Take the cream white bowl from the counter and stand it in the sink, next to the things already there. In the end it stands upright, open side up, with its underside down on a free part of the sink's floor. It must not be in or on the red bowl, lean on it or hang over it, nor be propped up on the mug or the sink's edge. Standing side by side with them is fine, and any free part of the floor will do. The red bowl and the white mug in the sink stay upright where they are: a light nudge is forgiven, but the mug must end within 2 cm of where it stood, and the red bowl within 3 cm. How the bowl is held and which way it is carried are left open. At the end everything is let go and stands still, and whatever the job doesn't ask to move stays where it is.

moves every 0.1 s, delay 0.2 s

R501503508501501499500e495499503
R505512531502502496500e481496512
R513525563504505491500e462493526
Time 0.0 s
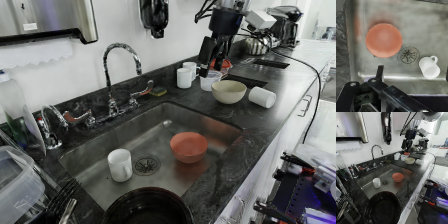C529 R528550390481598504442492419085e636454326

R523541597506507486500e442492544
R534556620507508483500e428495562
R524546593505505486500e441498553
R530553594504504485500e442504561
R536554590503503485500e447510563
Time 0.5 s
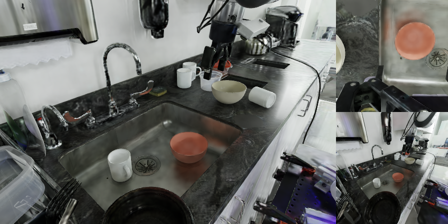C529 R537561414493599511436504423085e626452334

R543553588504503485500e454514562
R537544571503502488500e464514551
R521528545502501492500e476511534
R506512524501499496500
R498501511
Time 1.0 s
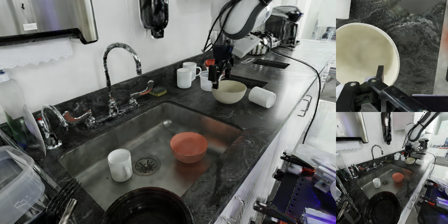C529 R553580443511598514434518427085e610455353

R497496506
R499496504
R500497504
R501498503
R501498502
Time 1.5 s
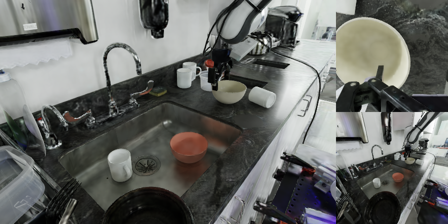C529 R553582447513598514434519427085e607456357

hold
hold
hold
hold
hold
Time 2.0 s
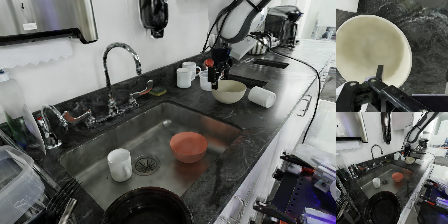C529 R553581447513598515435520427085e607456357

R502512501500500500479
R503524503500500500479
R504532504500500500460
R502536505500500501471
R501530505501501501460
R501523504501501501469
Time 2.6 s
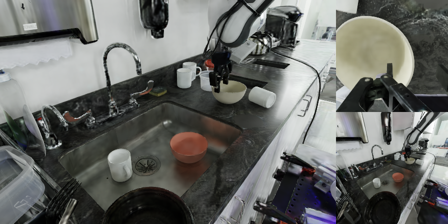C529 R554586448514598514436520426057e605457359

R500513503501501501460
R499507503502501502468
R499504503502501502478
R499504503502502502488
R500504502
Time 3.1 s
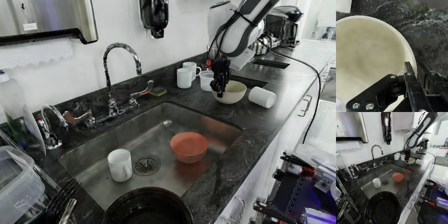C529 R554592448514598513436520425009e602459363

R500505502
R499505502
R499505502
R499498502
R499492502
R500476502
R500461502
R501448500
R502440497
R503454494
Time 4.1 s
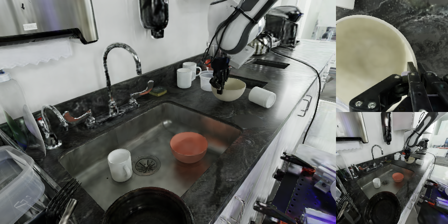C529 R554588450513598515436520426002e604458362

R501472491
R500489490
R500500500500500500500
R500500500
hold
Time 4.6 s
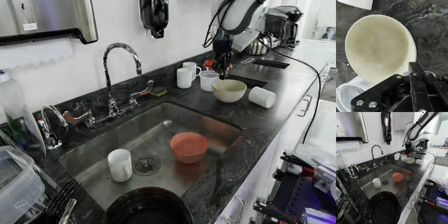C529 R555574452514597518435522427001e609455356

hold
R499506498498500500540
R497512497497500501540
R497521497497500501540
R497527497497500501534
R497533499498500502525
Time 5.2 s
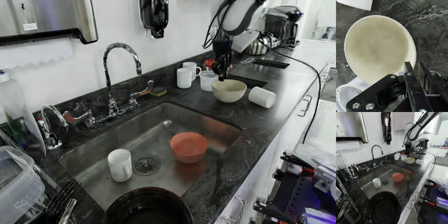C529 R555576451514598517435522427017e608456356

R498534501499500502516
R499527501499500502506
R501523501499501502495
R501519501
R501516502
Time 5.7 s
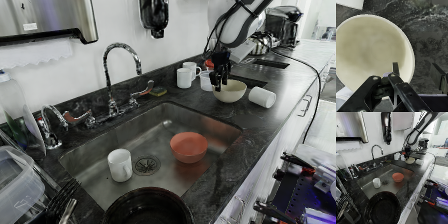C529 R555586451515598515436521426046e604458361

R501515501
R501511501
R501510500501500502492
R501510500501500502492
R502511500501500502494
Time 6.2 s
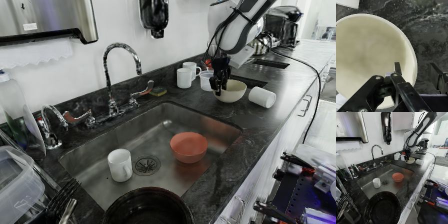C529 R555591452514598514436520426041e602459364

R502510500
R502508500500501501491
R502507500500501501491
R501505500501501501468
R501503500501500501475
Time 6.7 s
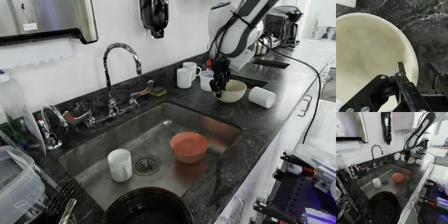C529 R555593452514598514435520426029e601460365

R501502500501500501478
R501502500501500501488
R501502500
hold
R501502499
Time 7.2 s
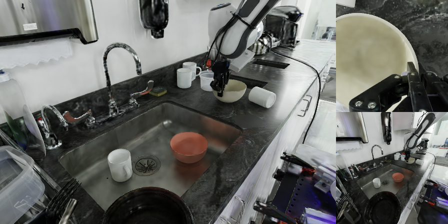C529 R555594452514598514435520426005e601460366

R501502498
R501501498
R501501497
R501501497
R501501497
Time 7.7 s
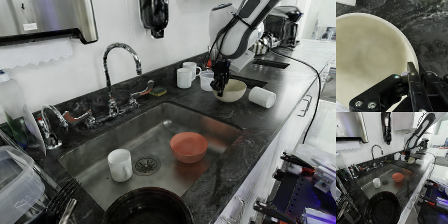C529 R555594453513598515435520426004e601460366

R501501497
R501501497
R501501497
R501501497
R501501498
R501501498
R501501498
R500501498
R500501498
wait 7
R500495499
R500489499
R500474499
R500459499
R498443501
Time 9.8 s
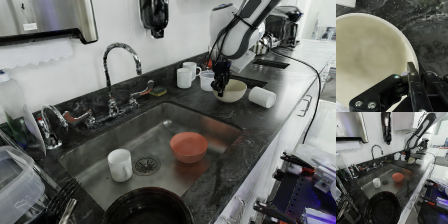C529 R556594452513598515436520426004e602460365

R496431503
R495442504
R494458504
R494474504
R493484505
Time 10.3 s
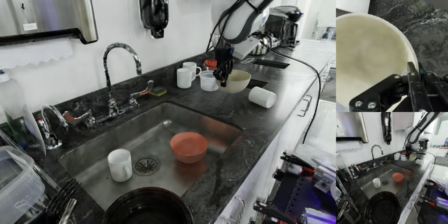C529 R557581451514598515434521428004e607456359

R493488505
R493488505
R493488506
R495489505
R497493504
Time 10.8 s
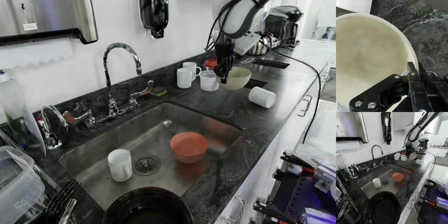C529 R557578451514598515435520427004e608456357

R499497502
hold
R502501500
R502501500
R502501500
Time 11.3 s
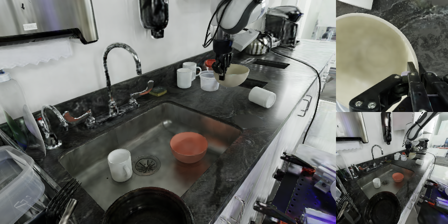C529 R555575452513598515435520426004e608456357

hold
hold
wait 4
R491503489500502500496
R481506478500504500496
R472507469500507500496
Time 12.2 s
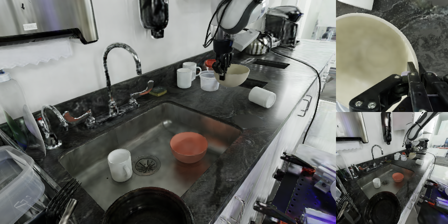C529 R555575452513598515435520426004e608456357

R467508464500508500496
R466507463501509500496
R467507464501509500496
R468507464501509500496
R469507465501509500496
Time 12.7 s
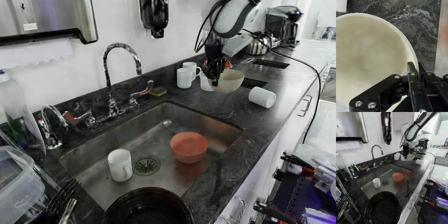C529 R545578442514598514431519430004e606456355

R469508465501510499496
R468509466501510499496
R467510466500510499496
R466510467500509500496
R465509468500509500496
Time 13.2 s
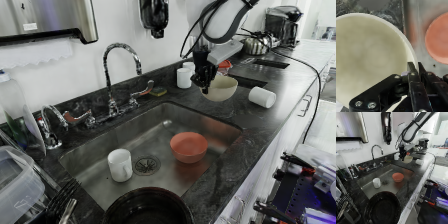C529 R533580428515598513426519436004e603456353

R464509469501510499496
R463508469501510499496
R462509469500510499496
R462509470500510499496
R462509470500510499496
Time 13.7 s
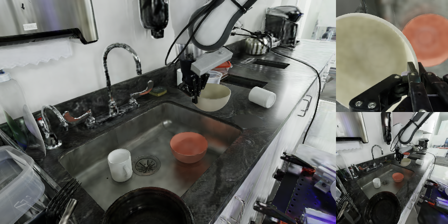C529 R522583414515598512420519443004e599457353

R462510469500510499496
R461510469500510499496
R461510468500510499496
R461510468500510499496
R461511468501510499496
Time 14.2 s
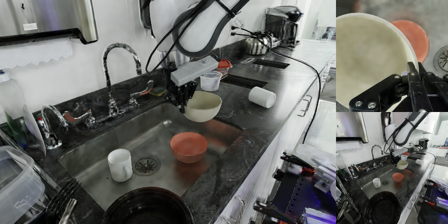C529 R510585402516598510416519450004e593459353

R461511468501510499496
R462513468501510499496
R462514468500510499496
R462517469500510499496
R463520470500510498496
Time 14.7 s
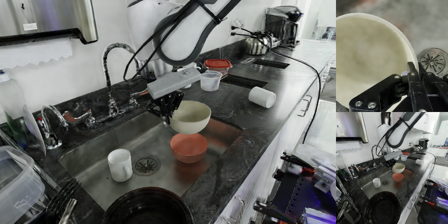C529 R498588389517598509412519457004e586463353

R464525471500510498496
R465530471500510498496
R467535474501508499496
R469539476501506499496
R472543480501504499496
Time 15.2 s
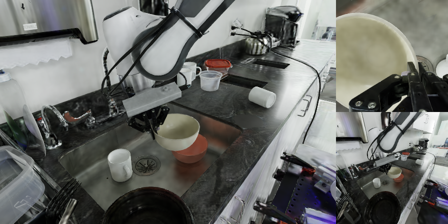C529 R487594377518598506408519465004e577468354

R473547484501503500496
R476551489502503500496
R478554493503503501496
R481553497503502501496
R484548500504502501496
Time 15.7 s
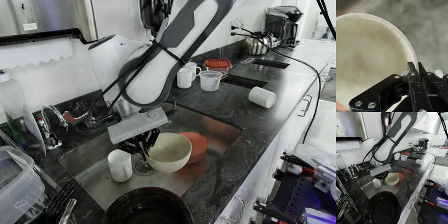C529 R481608368520598504408520467004e567476354

R487542503504501501496
R488530505505501501496
R490525506505501502496
R490522506505501502496
R492521506505501501496
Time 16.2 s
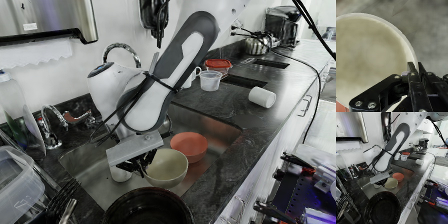C529 R479621366520598502408520467004e560485356

R493520506505501501496
R493520506505501501496
R493520506505501501496
R493519506505501501496
R493519506505501502496
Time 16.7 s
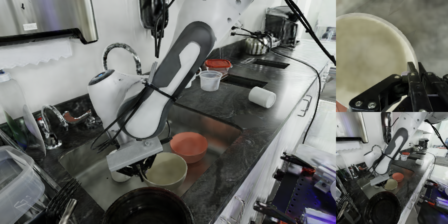C529 R478626366520598503408520467004e558487356

R493516506505501502496
R493513506505501501496
R494511506505501501496
R494509506505501501496
R495509505505501501496
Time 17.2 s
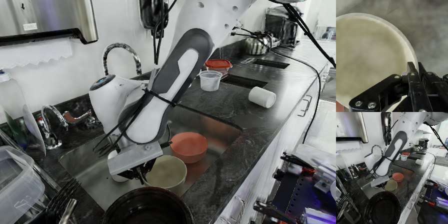C529 R478628366520598503408520467004e557489357

R495509505505501501496
R495508504504501501496
R496506502
R498503502
R499501502
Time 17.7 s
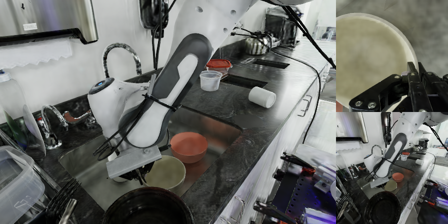C529 R477630367519598506407520469004e556490356

hold
hold
hold
hold
R501500500499500500530
R501500499499500500530
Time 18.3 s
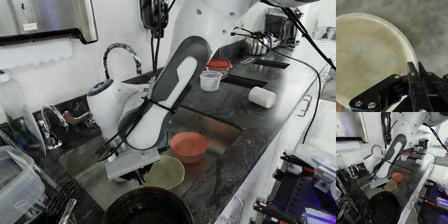C529 R476631368519598507407520469004e555491355

R500498499499500500536
R500495499499500500527
R497482498499500500517
R495470498499500500508
R494448496499500500525
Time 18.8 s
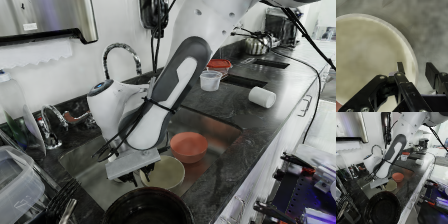C529 R476631368519598507407520469039e556490355

R496430494499500499525
R501416492498500498540
R505410491497500497531
R510409491497499497522
R512412492496499497513
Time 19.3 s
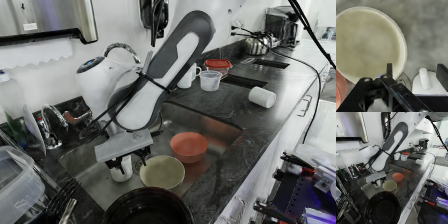C529 R471614369516598509406518470067e560484353

R513437492496499497500
R513462491496499497500
R512484491496498497500
R511496490495498497500
R511498491495499497500
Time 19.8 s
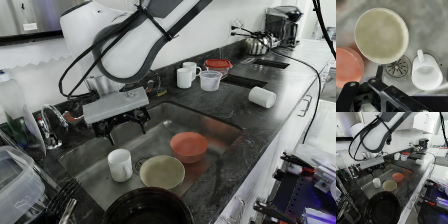C529 R471589369516598510406518471085e568474351

R511498491495499497500
R509497493496499498500
R506496495
R504496497
R503496499
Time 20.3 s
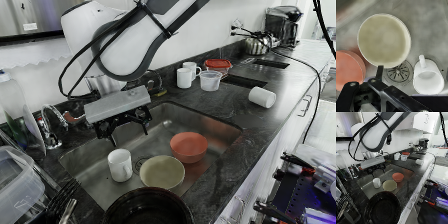C529 R472590367518598507407520469085e569474351

R503496500
R502498500
hold
hold
hold
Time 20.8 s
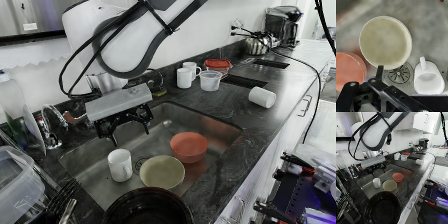C529 R473589367519598506407520469085e569473351

hold
hold
hold
hold
hold
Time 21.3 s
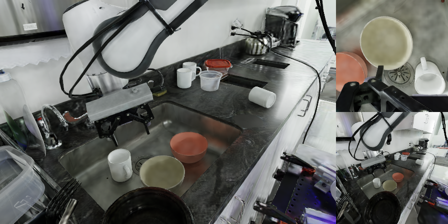C529 R474589367519598506407520469085e570473351

hold
hold
hold
hold
hold
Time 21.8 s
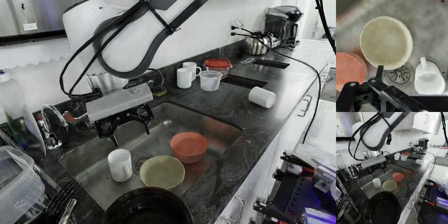C529 R474589367519598506407520469085e570473351

hold
hold
hold
hold
hold
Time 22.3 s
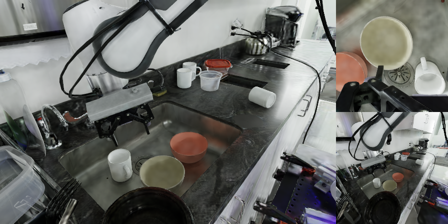C529 R474589367519598506407520469085e570473351

done
